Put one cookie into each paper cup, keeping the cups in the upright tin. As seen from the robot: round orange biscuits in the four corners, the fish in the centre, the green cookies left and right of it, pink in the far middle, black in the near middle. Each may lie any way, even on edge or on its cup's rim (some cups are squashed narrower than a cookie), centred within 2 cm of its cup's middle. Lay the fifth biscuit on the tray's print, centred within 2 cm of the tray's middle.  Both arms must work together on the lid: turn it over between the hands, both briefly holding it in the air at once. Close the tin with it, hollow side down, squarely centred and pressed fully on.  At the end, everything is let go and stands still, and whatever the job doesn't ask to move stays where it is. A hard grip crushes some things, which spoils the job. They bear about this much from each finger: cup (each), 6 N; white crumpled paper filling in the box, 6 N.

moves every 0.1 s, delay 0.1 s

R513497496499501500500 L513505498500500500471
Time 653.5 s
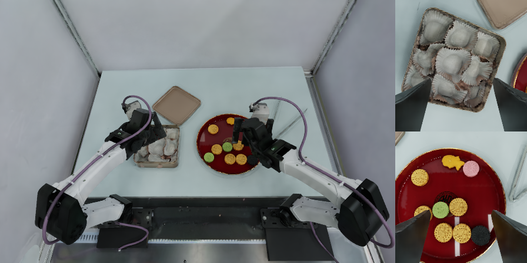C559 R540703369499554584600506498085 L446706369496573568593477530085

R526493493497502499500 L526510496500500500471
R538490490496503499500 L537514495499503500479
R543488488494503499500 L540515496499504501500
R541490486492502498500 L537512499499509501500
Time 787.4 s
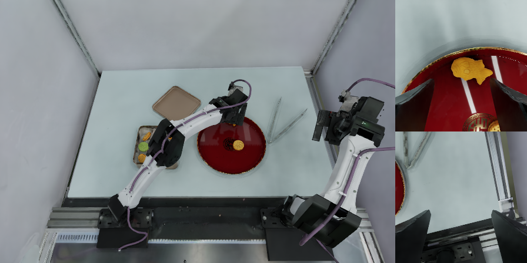C559 R605686350516582555596499473085 L529731404518578560596500471077

L514498508506495498500
L512497508506495498500
L509496506506495499500
L507495505505496499500
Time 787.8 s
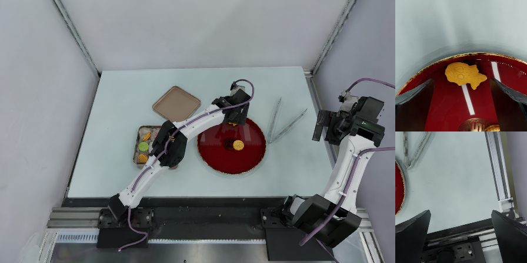C559 R605686350516582555596499473085 L531732405518578560596500472077

L507494506506496498500
L508494507506496498500
L507495507506496498500
L508495507506497498500
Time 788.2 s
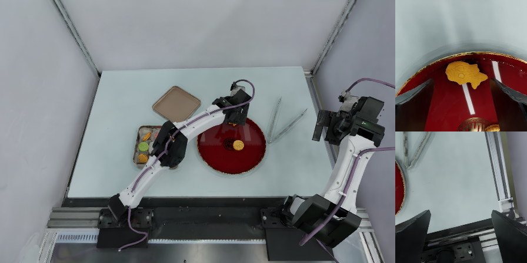C559 R605686350516582555596499473085 L531732405517578561596500473077

L506496505505498498500
L505495506504499497500
L504495505503499497500
L501497503
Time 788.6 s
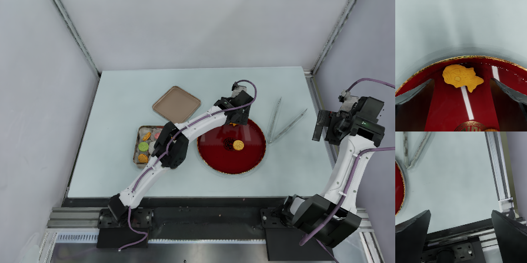C559 R605686350516582555596499473085 L532731405516575564597500475077

hold
L498501500
L497502499
L497502498
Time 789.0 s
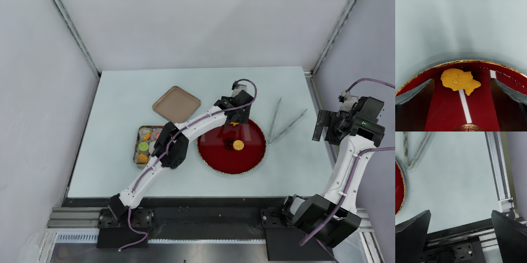C559 R605686350516582555596499473085 L533731406517574565597499476077

L497501499
L498498499
L499496500
L499496500
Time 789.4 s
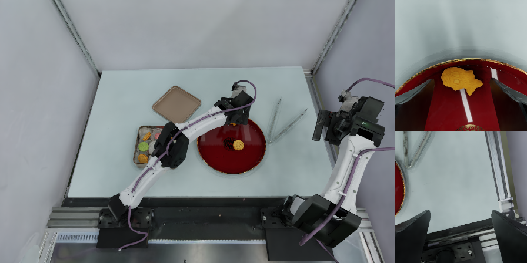C559 R605686350516582555596499473085 L533732406516574565597500476077

L500496500
L500495501
L500495501
L500495501
L501495500
L501495500
L501500500
L500505501
L500508501
L501509501
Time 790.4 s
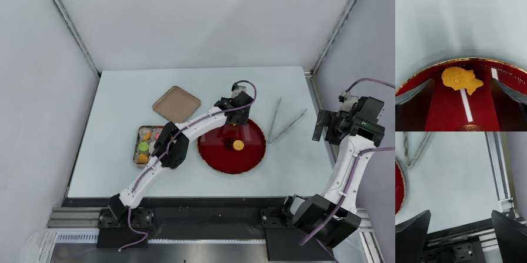C559 R605686350516582555596499473085 L532733406516575565597500476077

L502509501
L503509502
L502512501
L502513501
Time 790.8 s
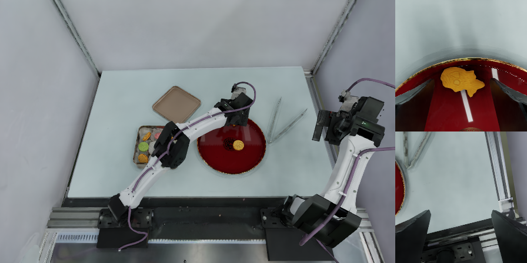C559 R605686350516582555596499473085 L532735406516575565597500476077

L502510501
L503506501
L503505501
L502506500
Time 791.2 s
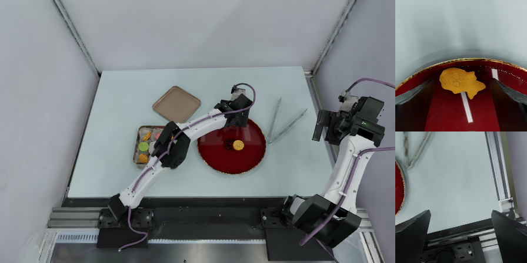C559 R605686350516582555596499473085 L532736406516575565597500476077

L502506500
L502506500
L501505500
L501504500
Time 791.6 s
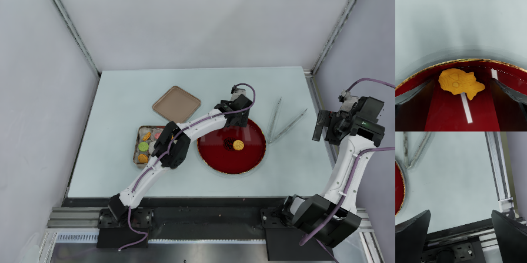C559 R605686350516582555596499473085 L533736406517574565597499475077

L500504500
L500502500
L499502500
L499503499
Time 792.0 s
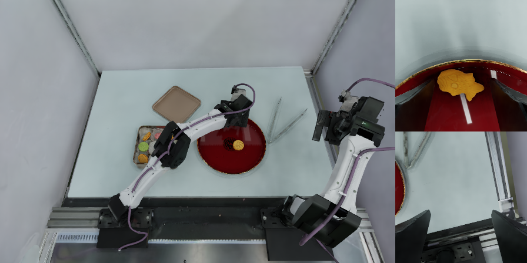C559 R605686350516582555596499473085 L533737406517574565597499475077

L499503499
L499502500
hold
hold
L500500500500500501478
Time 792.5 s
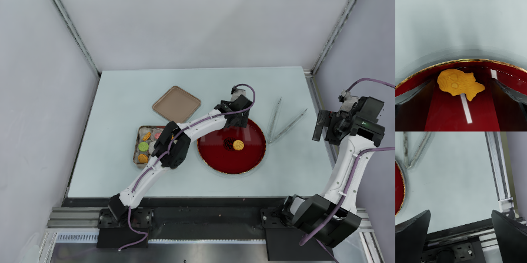C559 R605686350516582555596499473085 L533737406517574565597499475077

L500500500500500501478
L500486500500500501484
L499472500500500501493
L494461498499501501493
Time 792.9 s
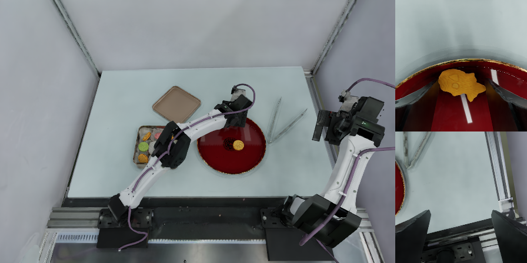C559 R605686350516582555596499473085 L533736406517574565597499475063

L488458495499502501493
L473469487497505503490
L464469484497506502490
L458472483497508501490
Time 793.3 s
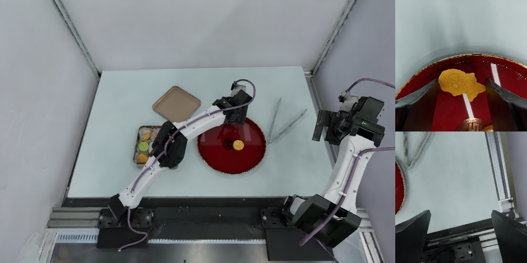C559 R605686350516582555596499473085 L529730403517577562596501473063

L463472488500509497490
L467478489500510497490
L468483487500511497490
L470485487500513498490
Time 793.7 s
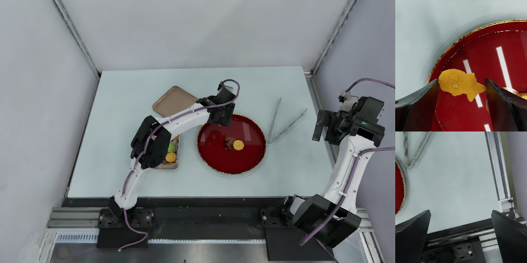C559 R605686350516582555596499473085 L514725398518580557594502467063

L469486486499513498490
L469484486499514498490
L468485487499514498490
L467486485499515499490
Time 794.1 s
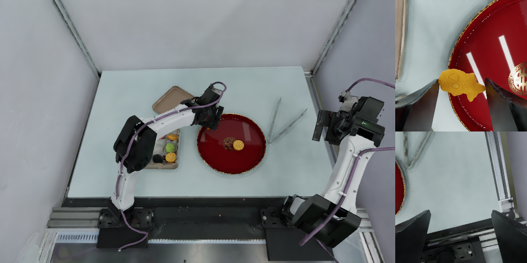C559 R605686350516582555596499473085 L501723393523583551591501457063

L466488484499515500490
L466490483498515500490
L466491482498515500490
L465493481497515501490
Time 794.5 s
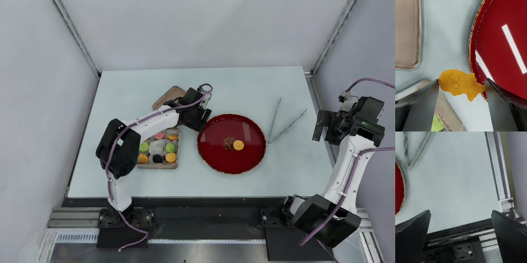C559 R605686350516582555596499473085 L489721389527584547585501448063

L464494479497515501490
L464496477496515502490
L462499474495515503490
L462501473495514503490
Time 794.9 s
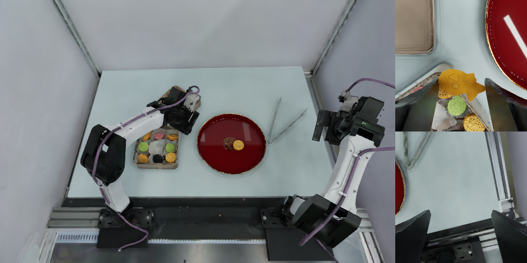C559 R605686350516582555596499473085 L476719386531585543580501439063

L461502472494514503490
L461503472494513503490
L461502472495512502490
L461503471495510502490
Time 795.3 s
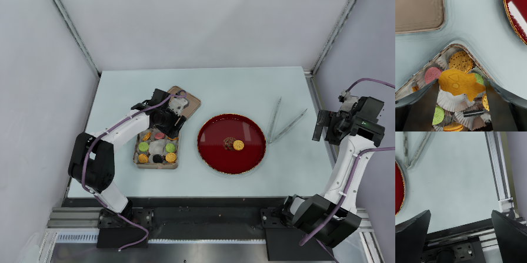C559 R605686350516582555596499473085 L463718381532587538574502433063

L462503470495509501490
L476502476495507500490
L481510478496506499490
L486516480496506499490
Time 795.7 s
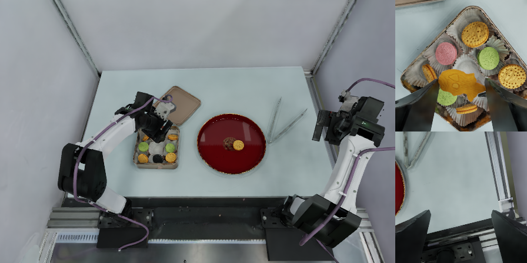C559 R605686350516582555596499473085 L451717377532588536571503430063

L487520480495505499490
L494517488497504498490
L499514495499503498490
L504513497500503497490
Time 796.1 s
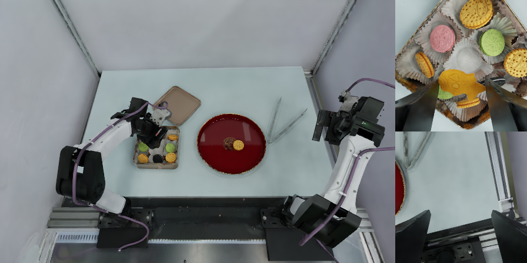C559 R605686350516582555596499473085 L446723372531590532570501429063

L505513498500503497490
L506513498500503497490
L505514498499502497490
L505515497498502498490
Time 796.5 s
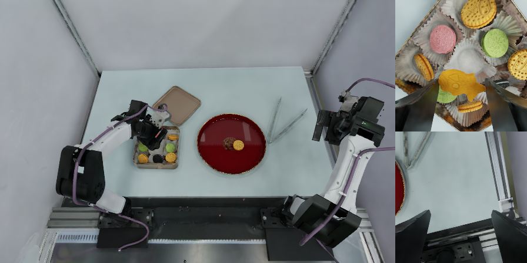C559 R605686350516582555596499473085 L445725372532589533569502428063

L505515497498502498490
L504514496497502498490
L504512495497502498490
L504509495497501498490
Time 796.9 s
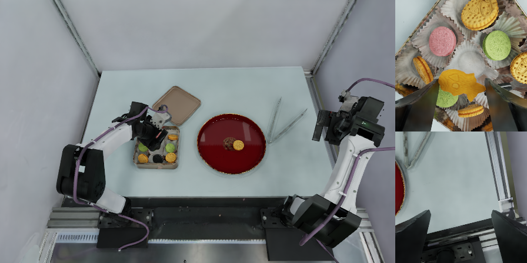C559 R605686350516582555596499473085 L446727373532588534569503428063

L504508495497501498490
L504508494497501498490
L504508494497501498490
L504508494497501498490
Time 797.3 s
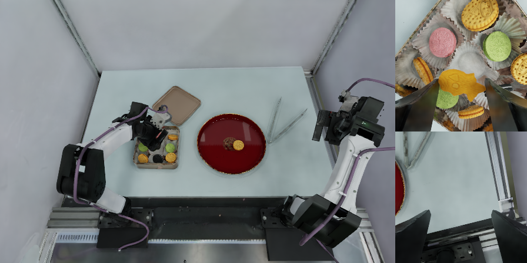C559 R605686350516582555596499473085 L446728373532588534569503428063

L503505496497501499490
L502502499
hold
hold
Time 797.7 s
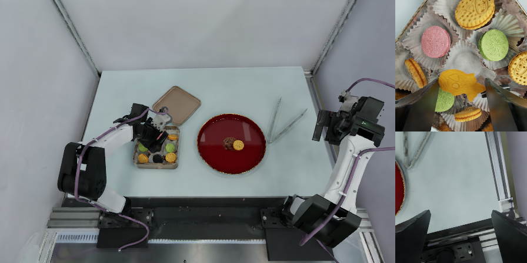C559 R605686350516582555596499473085 L446730371534589531568500427063

L501498501
L501498501
L500498501
L500498501
L501498501
L500498501
L500498501
L500498501
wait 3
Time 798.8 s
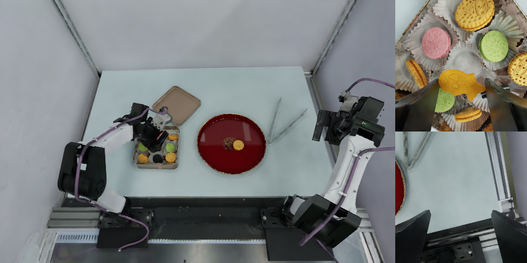C559 R605686350516582555596499473085 L447729372534589531568500427063

hold
hold
hold
hold
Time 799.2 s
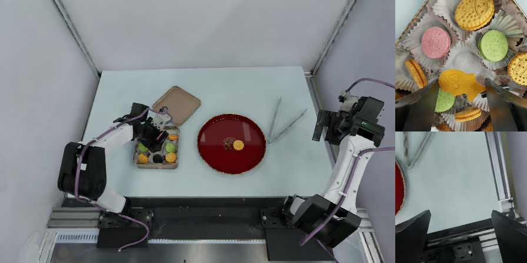C559 R605686350516582555596499473085 L446729371534589531568500427063

hold
L500500500501500500514
L500500500501500500506
L502485499
L504471499
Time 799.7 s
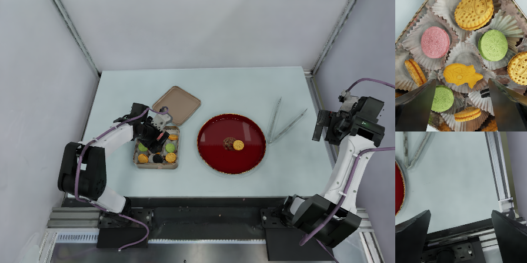C559 R605686350516582555596499473085 L447729371534589531568499427071

L513463499
L521461499
L530476496
L534491494497497501500
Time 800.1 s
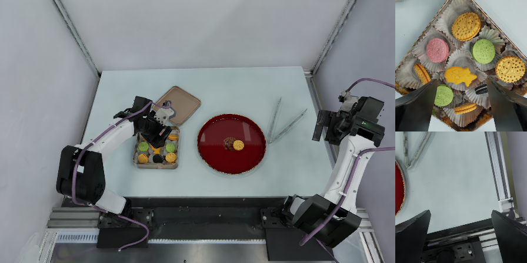C559 R605686350516582555596499473085 L453719373536588532566501424069

L536500496496495502500
L537505500496494502500
L537507503497494502491
L537506504498494502491
